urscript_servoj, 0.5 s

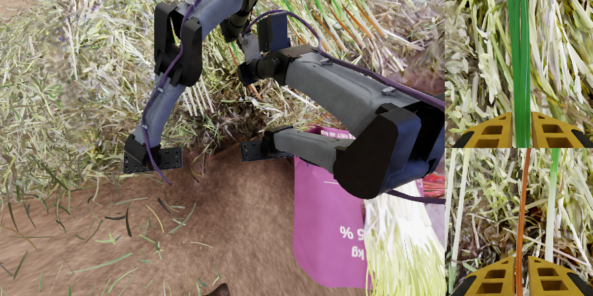R joints 12 64 35 -25 -6 -8, 275 -140 197, 55 23 -80, 39 -92 0, 7. L joints -42 150 143 -65 -17 -51, 462 -122 166, 43 1 -90, 21 -97 8, 12. Camera -83 -2 655, 19 -7 -98, -10 -99 5
servoj([0.2169, 1.1093, 0.6075, -0.4385, -0.1010, -0.1440]) # right
rq_move(237) # right
servoj([-0.7257, 2.6098, 2.5013, -1.1285, -0.2974, -0.8986]) # left
rq_move(223) # left

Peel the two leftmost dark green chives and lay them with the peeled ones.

servoj([-0.0400, 0.9034, 0.6619, -0.7727, -0.1203, -0.1905]) # right
rq_move(251) # right
servoj([-0.7180, 2.5784, 2.4879, -1.1414, -0.2742, -0.8908]) # left
rq_move(234) # left
